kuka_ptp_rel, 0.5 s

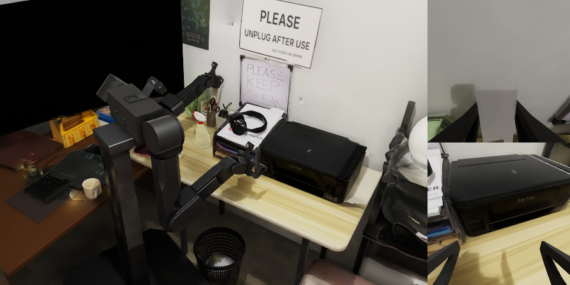R joints 2 6 -2 -114 -5 0 43, 443 -236 177, 94 -2 -35, -1 -100 2, 99. L joints 45 -14 2 60 3 9 -34, 702 398 271, 90 33 -29, 33 -94 -6, 39. Camera -548 -1258 1255, 49 67 -56, 81 -59 0

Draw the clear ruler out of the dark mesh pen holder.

R: PTP_REL {A1 -1.08, A2 6.12, A3 -1.35, A4 -1.95, A5 -13.32, A6 7.87, A7 1.64}
L: PTP_REL {A1 8.55, A2 -0.90, A3 -1.13, A4 1.37, A5 -1.02, A6 -0.92, A7 -7.15}
L: GRIP(0.0)
